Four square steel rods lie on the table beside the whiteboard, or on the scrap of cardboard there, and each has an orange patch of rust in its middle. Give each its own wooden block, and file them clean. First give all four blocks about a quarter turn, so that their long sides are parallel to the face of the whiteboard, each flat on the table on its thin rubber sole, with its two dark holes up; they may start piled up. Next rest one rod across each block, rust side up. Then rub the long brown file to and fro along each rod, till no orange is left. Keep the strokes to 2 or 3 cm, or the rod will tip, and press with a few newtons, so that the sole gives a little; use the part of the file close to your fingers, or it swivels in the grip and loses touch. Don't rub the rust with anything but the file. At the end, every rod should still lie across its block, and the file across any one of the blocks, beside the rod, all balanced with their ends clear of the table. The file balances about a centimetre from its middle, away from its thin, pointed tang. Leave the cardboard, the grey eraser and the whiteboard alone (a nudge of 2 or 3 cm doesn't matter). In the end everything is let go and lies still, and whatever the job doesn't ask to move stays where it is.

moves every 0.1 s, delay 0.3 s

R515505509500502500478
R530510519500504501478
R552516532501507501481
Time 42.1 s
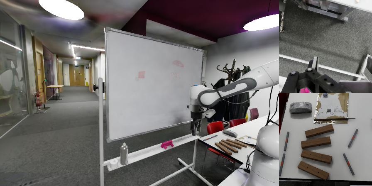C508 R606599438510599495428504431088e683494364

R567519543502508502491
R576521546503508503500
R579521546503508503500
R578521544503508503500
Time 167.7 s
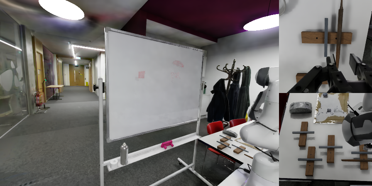C508 R757630458502600503412503452033e687493395

R497500497
R499499498
hold
hold
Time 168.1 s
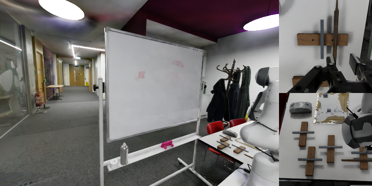C508 R755632457501600500412501453033e687493395

hold
hold
hold
hold
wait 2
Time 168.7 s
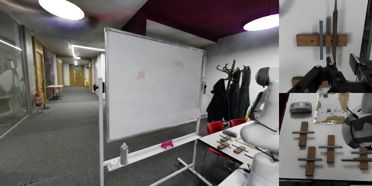C508 R755631456501600499412501453033e687493395

hold
hold
hold
hold
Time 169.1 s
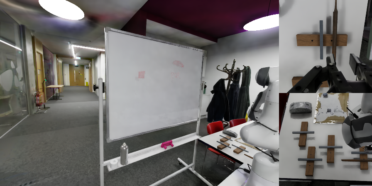C508 R755631456501600499412501453033e687493395

hold
hold
hold
hold
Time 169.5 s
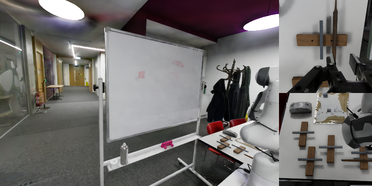C508 R755631456501600499412501453033e687493395

hold
hold
hold
hold
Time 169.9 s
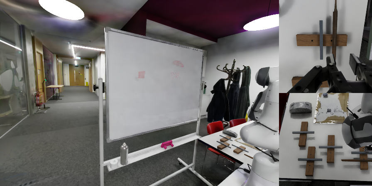C508 R755631456501600499412501453033e687493395

done
